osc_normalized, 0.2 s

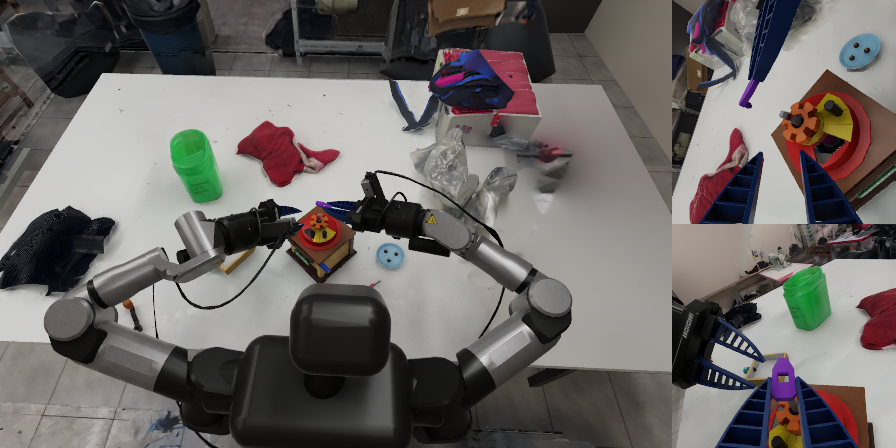R 446 15 253, 32 93 -21, 87 -37 -33, 20. L 425 100 228, 58 -64 -50, -75 -20 -63, 31. Camera -130 -32 1051, 55 3 -83, 5 -100 0

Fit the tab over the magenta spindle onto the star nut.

[-0.002, 0.022, -0.013, -0.056, -0.101, 0.034, 1.00, 0.000, 0.034, -0.021, -0.038, 0.023, 0.018, 0.38]
